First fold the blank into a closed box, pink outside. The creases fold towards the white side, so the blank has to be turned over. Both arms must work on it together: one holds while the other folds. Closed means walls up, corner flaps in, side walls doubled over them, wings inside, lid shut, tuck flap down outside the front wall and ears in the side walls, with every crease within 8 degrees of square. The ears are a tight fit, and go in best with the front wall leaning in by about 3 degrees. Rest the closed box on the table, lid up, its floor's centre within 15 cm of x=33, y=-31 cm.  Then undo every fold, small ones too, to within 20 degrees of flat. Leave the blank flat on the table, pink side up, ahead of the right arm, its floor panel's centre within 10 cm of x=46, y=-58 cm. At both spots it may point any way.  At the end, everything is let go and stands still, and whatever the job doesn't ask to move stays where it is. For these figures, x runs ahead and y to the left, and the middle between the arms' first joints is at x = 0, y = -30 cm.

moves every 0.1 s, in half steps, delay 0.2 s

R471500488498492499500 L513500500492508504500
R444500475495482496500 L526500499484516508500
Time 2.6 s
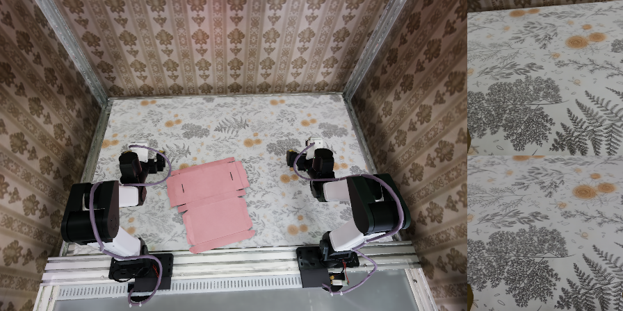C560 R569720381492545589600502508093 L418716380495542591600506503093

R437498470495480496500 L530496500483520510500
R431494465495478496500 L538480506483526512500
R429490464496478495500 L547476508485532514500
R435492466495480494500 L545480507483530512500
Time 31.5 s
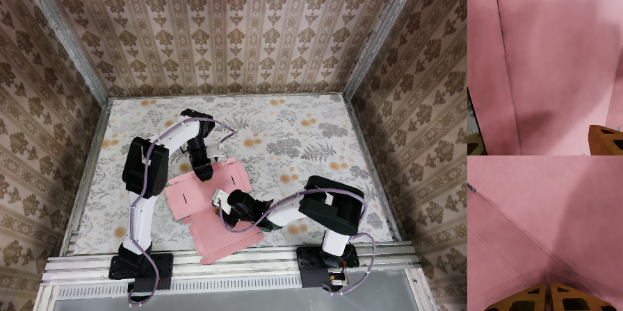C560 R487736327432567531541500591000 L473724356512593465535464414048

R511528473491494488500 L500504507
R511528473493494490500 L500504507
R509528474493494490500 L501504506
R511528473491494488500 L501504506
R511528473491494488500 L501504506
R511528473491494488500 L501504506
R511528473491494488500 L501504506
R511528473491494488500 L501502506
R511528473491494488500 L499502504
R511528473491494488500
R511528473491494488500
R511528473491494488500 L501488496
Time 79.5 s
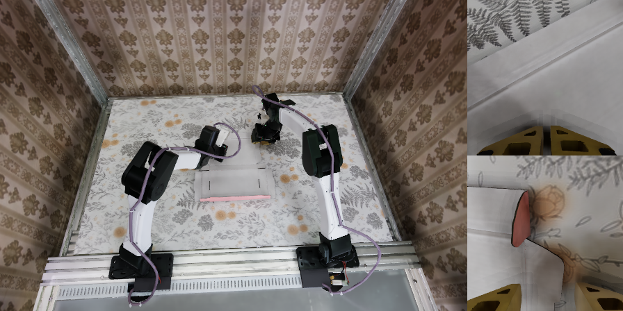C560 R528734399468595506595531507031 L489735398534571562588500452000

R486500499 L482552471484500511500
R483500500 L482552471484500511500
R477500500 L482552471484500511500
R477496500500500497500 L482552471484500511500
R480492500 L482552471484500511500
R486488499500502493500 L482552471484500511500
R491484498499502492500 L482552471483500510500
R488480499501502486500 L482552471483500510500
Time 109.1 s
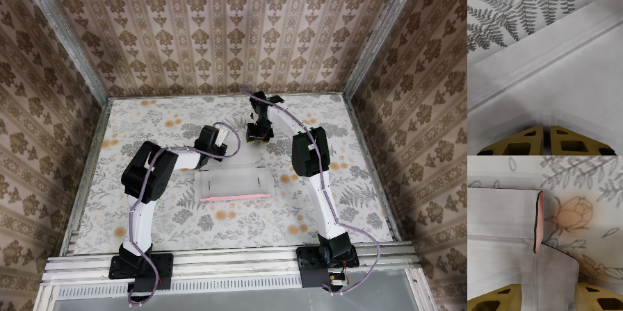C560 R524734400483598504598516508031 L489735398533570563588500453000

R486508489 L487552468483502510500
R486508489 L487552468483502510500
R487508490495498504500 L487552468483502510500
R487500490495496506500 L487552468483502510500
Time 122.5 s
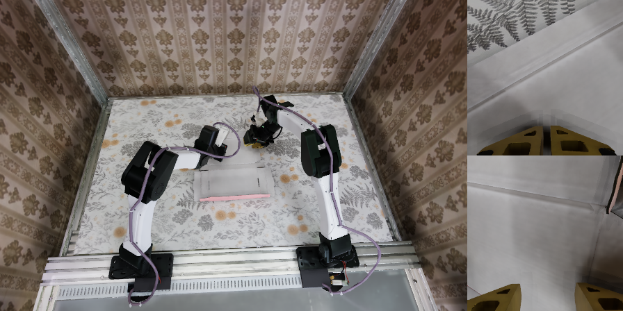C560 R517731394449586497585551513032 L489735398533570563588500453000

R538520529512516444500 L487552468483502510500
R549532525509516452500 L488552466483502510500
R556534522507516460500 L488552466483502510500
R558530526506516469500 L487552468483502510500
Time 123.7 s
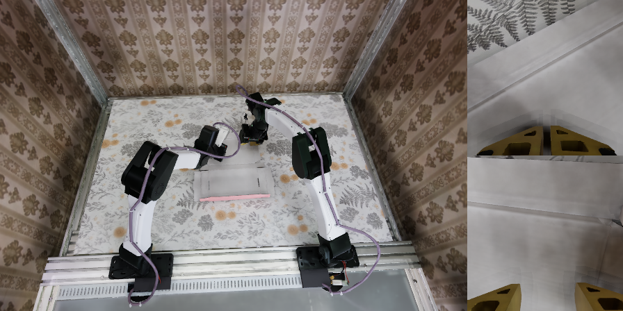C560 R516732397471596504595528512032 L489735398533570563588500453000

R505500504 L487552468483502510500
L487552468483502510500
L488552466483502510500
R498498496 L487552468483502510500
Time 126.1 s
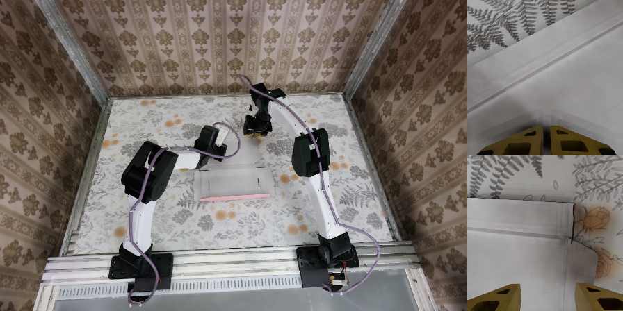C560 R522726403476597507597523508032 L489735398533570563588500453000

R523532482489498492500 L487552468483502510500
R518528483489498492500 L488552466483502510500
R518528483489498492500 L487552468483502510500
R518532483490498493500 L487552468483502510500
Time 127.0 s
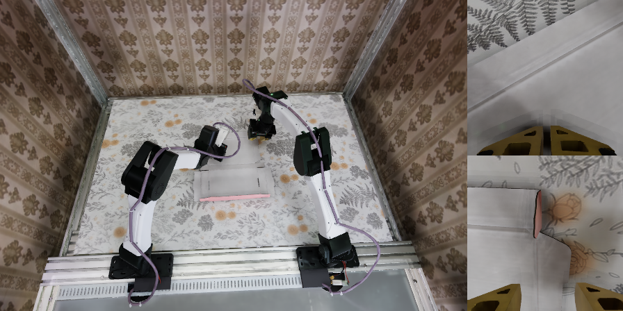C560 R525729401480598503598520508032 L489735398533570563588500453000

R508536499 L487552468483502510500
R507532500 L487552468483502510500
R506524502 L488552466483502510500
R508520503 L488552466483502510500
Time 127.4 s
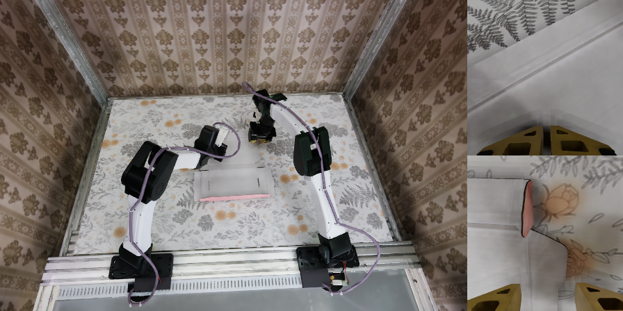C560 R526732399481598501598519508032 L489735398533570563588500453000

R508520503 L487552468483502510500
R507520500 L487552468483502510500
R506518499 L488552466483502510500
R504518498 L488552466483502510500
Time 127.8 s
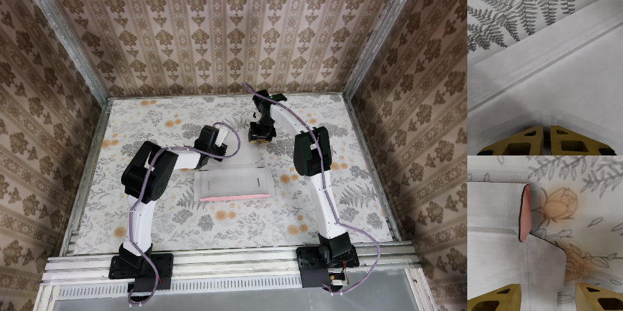C560 R526733400481598502598519508032 L489735398533570563588500453000

R502512497 L487552468483502510500
R500506497 L487552468483502510500
L487552468483502510500
R492504497 L488552466483502510500
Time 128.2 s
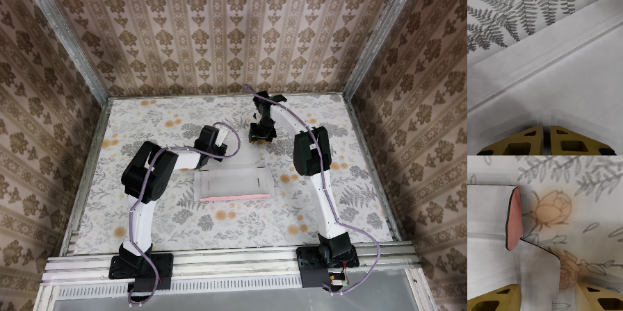C560 R527734400482598501598518508032 L489735398533570563588500453000

R485504496 L487552468483502510500
R481504496 L487552468483502510500
R475504496 L487552468483502510500
R477504498 L488552466483502510500
R471504498 L488552466483502510500
R468504496 L487552468483502510500
R466504495 L488552466483502510500
R470504493 L487550468483502510500
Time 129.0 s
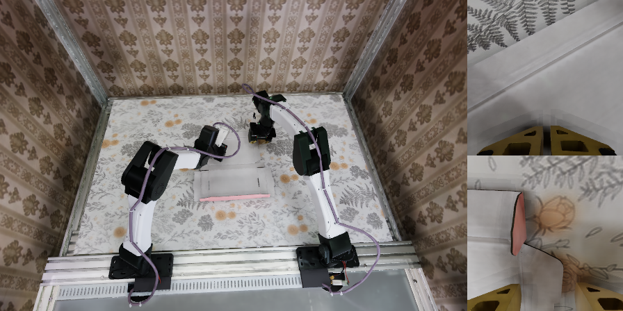C560 R526734401482598502598518508032 L489735398533570563588500453000

R474504491 L487552468483502510500
R477504490 L488552466483502510500
R479504492 L488552466483502510500
R477504490 L487552468483502510500
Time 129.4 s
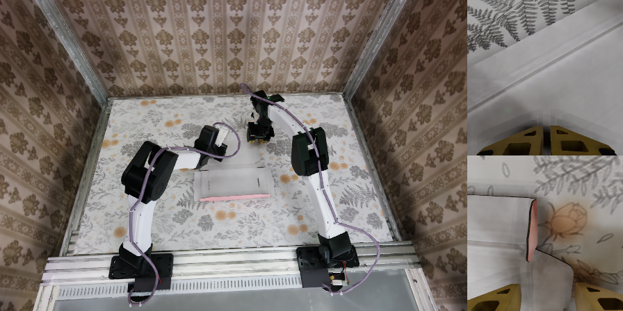C560 R525734401482598503598517509032 L489735398533570563588500453000

R479504492 L487552468483502510500
R482504491 L487552468483502510500
R487504490 L488552466483502510500
R487502490 L488552466483502510500
R487502490 L487552468483502510500
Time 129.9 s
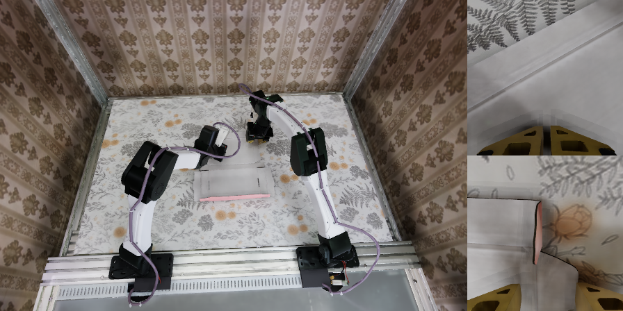C560 R524734401483599503598517507032 L489735398533570563588500453000

R487496490495498504500 L487552468483502510500
R489490492495498506500 L488552466483502510500
R489484492496498509500 L487552468483502510500
R489478492497498510500 L487552468483502510500
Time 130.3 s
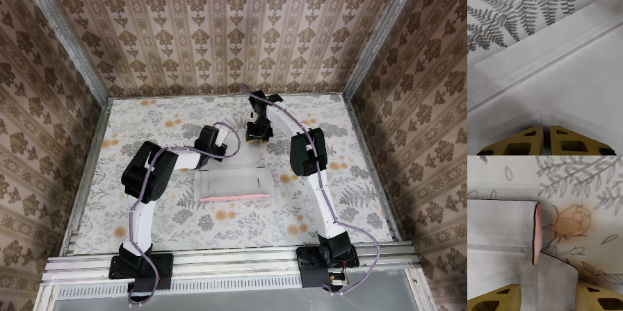C560 R524734401484599503598516506032 L489735398533570563588500453000

R489474492496498512500 L488552466483502510500
R489468492496498512500 L488552466483502510500
R487462490496498515500 L487552468483502510500
R489458492496498515500 L487552468483502510500
R487458490496498515500 L488552466483502510500
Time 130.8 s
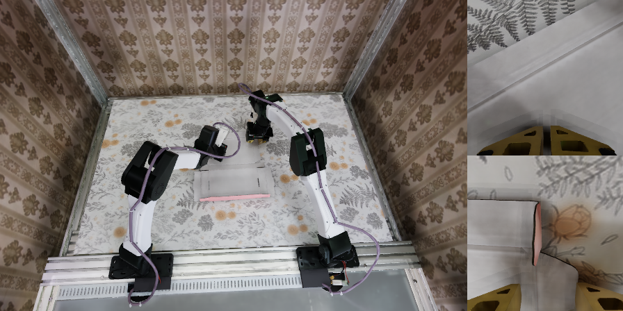C560 R524734401484599502598516506032 L489735398533570563588500453000

R487458490496498515500 L488552466483502510500
R489462492496498515500 L488552466483502510500
R488464493498498513500 L488552466483502510500
R488464493498498513500 L487552468483502510500
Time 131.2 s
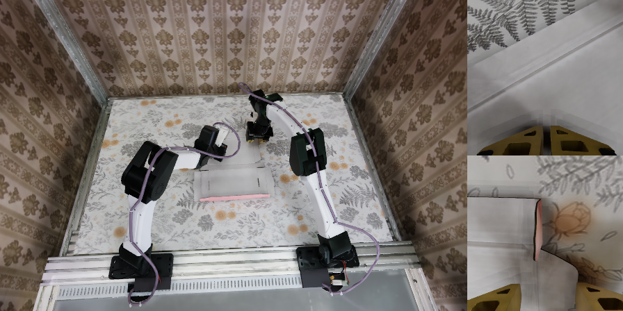C560 R524734401484599502598516506032 L489735398533570563588500453000

R488468493498498513500 L487552468483502510500
R491472496500498510500 L488552466483502510500
R491476498502498507500 L488552466483502510500
R501478506506498502500 L488552466483502510500
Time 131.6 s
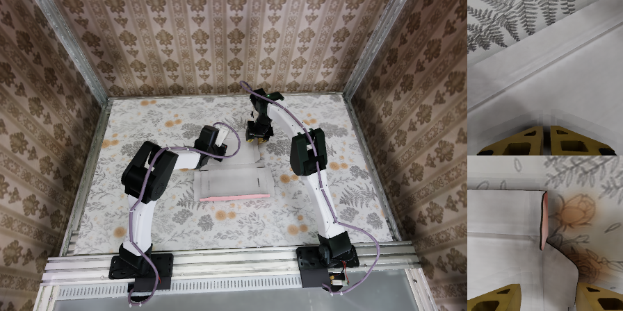C560 R522732399478598498597522505032 L488735398533570563588500453000

R508480509508498496500 L488552466483502510500
R513482512508500496500 L487552468483502510500
R513482512508500496500 L488552466483502510500
R513484510508500496500 L488552466483502510500
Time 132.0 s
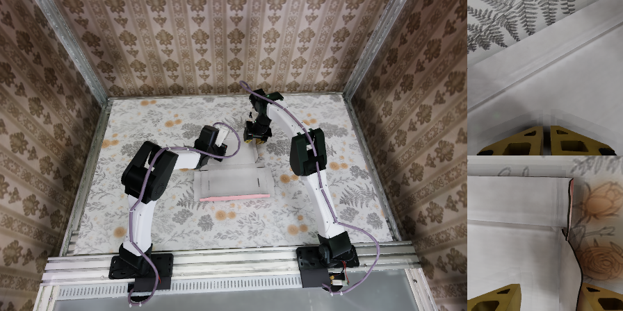C560 R520732399475597497597525506032 L488735398533570563588500453000

R513486510508500496500 L488552466483502510500
R511494508505500496500 L487552468483502510500
R508506506 L488552466483502510500
R506516502 L488552466483502510500
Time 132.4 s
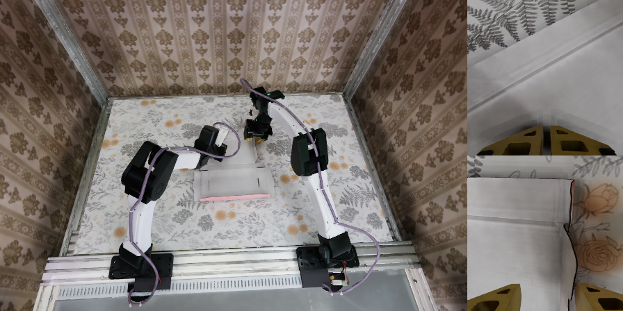C560 R521727399475597500597525507032 L488735398533570563588500453000

R503516502 L487552468483502510500
R502516501 L488552466483502510500
R500512500 L487552468483502510500
R500512500 L487552468483502510500
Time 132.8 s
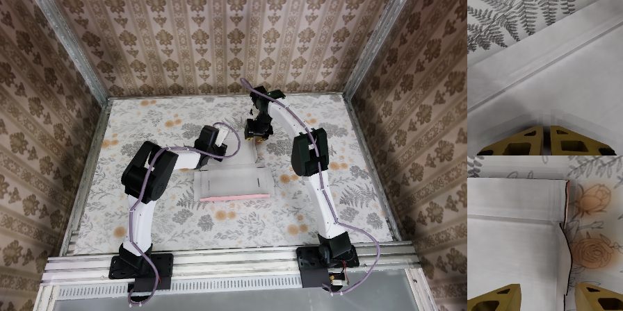C560 R521728399476597500597523508032 L488735398533570563588500453000

R500512500 L488552466483502510500
R500510500 L488552466483502510500
R500508500 L488552466483502510500
R500508500 L488552466483502510500
R500508500 L488552466483502510500
R500508500 L488552466483502510500
R500508500 L488552466483502510500
R500508500 L488552466483502510500
R510506500506502499500 L487552468483502510500
R519506502516502499500 L487552468483502510500
R517498500514502501500 L488552466483502510500
R508460519520502503500 L487552468483502510500
R502466524518502503500 L488552466483502510500
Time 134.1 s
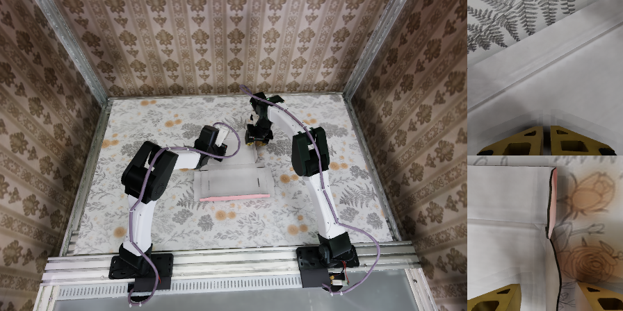C560 R523734396478598499597522507032 L488735398533570563588500453000

R499472522515502504500 L488552466483502510500
R500478513510500503500 L488552466483502510500
R500486513510500503500 L488552466483502510500
R500484513510500503500 L487552468483502510500
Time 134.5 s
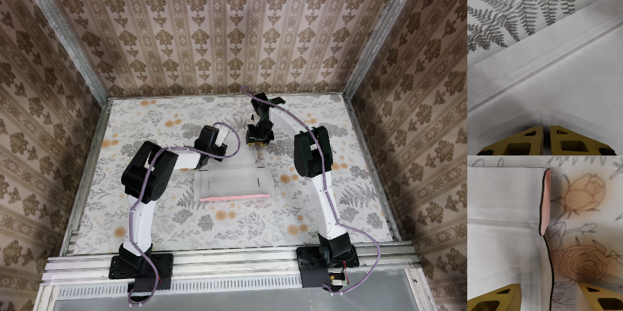C560 R523734398477597502597522508032 L489735398533570563588500453000

R502484511509502502500 L487552468483502510500
R494484511508502499500 L487552468483502510500
R488484509508502496500 L488552466483502510500
R483484510508502493500 L488552466483502510500
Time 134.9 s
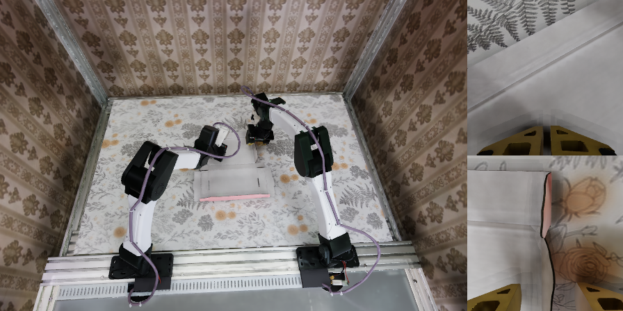C560 R523734398477597503597523508032 L489735398533570563588500453000

R482484511509504492500 L488552466483502510500
R480484510506504492500 L487552468483502510500
R482492501504504485500 L488552466483502510500
R484498498503506480500 L488552466483502510500
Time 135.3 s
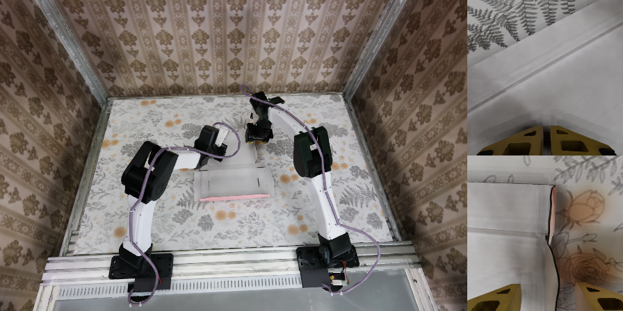C560 R522733400479598507598520509032 L488735398533570563588500453000

R489500492499508474500 L488552466483502510500
R491500488497508470500 L488552466483502510500
R498498489497508478500 L488552466483502510500
R506498485495508484500 L487552468483502510500
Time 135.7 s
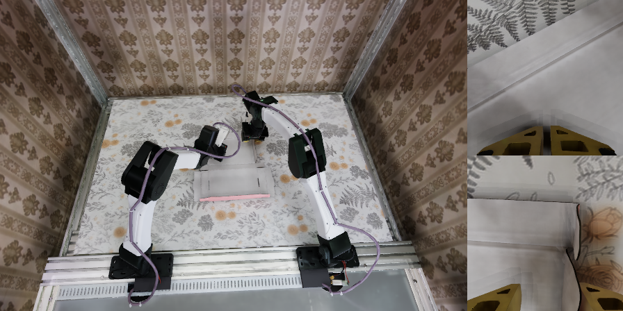C560 R518733402488599510599511510032 L489735398533570563588500453000

R510496483494506491500 L488552466483502510500
R507494488496506492500 L488552466483502510500
R504494491496506495500 L488552466483502510500
R504494491498506496500 L487552468483502510500
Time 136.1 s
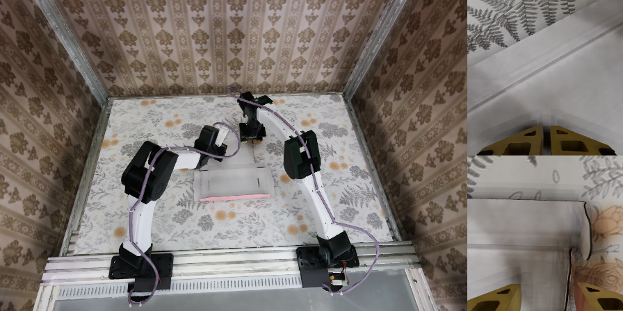C560 R518733401493599510599506509032 L488735398533570563588500453000

R502496491 L488552466483502510500
R500498493 L488552466483502510500
R499498492 L488552466483502510500
R499498494 L487552468483502510500
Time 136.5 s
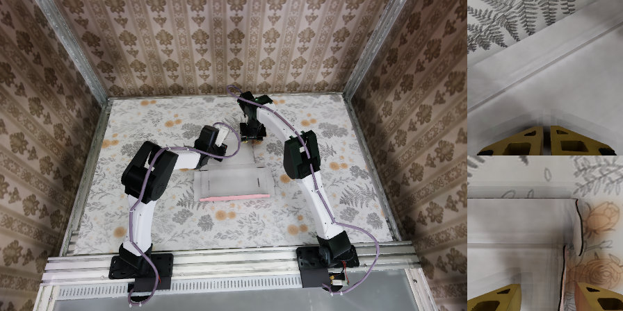C560 R519733401495599509600505507032 L489735398533570563588500453000

R500498497 L487552468483502510500
R501498498 L488552466483502510500
L487552468483502510500
L488552466483502510500
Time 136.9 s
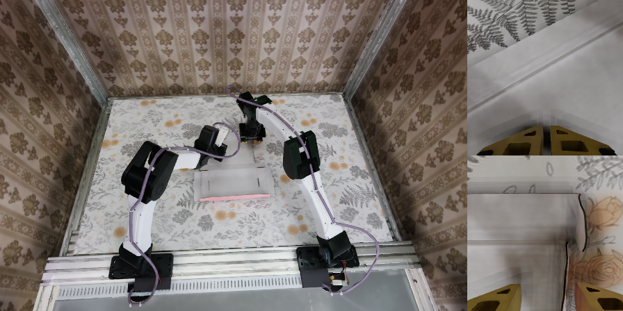C560 R519733400495600509600504506032 L489735398533570563588500453000

R500496500 L488552466483502510500
R500494500 L488552466483502510500
R500494500 L488552466483502510500
R499494502 L488552466483502510500
R498490503 L487552468483502510500
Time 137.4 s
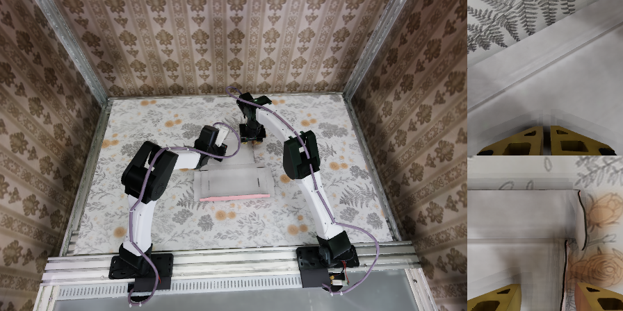C560 R519734399496600508600504506032 L489735398533570563588500453000

R496488505 L488552466483502510500
R496490505 L488552466483502510500
R498490506 L488552466483502510500
R498490506 L488552466483502510500
R496490505 L488552466483502510500
R496490505 L488552466483502510500
R496490505 L488552466483502510500
R498490506 L488552466483502510500
R505492504505500496500 L487552468483502510500
R510492503507498490500 L488552466483502510500
R510494503507498490500 L488552466483502510500
R514502501507498488500 L488552466483502510500
R517510498506498485500 L488552466483502510500
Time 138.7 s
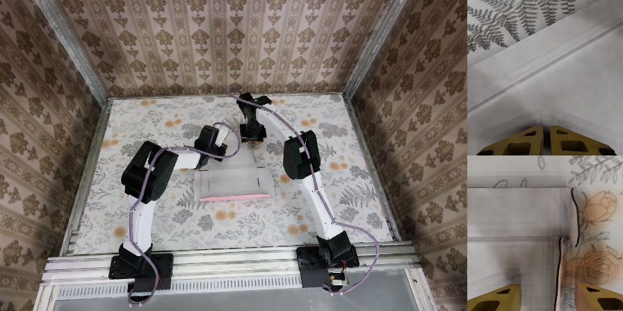C560 R520732400498600510600501506032 L489735398533570563588500453000

R517514498504498485500 L487552468483502510500
R510510500504498488495 L488552466483502510500
R505506504505498494495 L488552466483502510500
R502508504 L487552468483502510500
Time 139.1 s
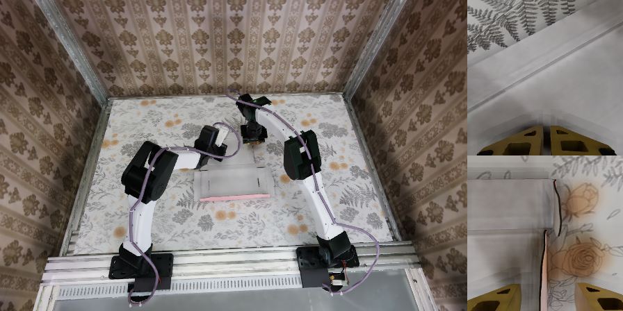C560 R522733399504599511600495507030 L489735398533570563588500453000

R502508501 L488552466483502510500
R502506501 L488552466483502510500
R500506500 L487552468483502510500
R499502502500500500495 L488552466483502510500
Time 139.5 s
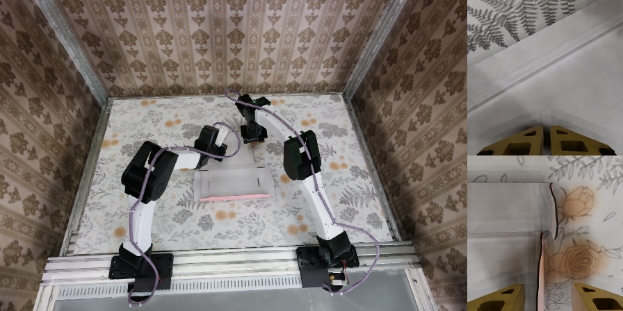C560 R522733399505599512600494507027 L489735398533570563588500453000

R499502502500500500495 L488552466483502510500
L488552466483502510500
L487552468483502510500
L487552468483502510500
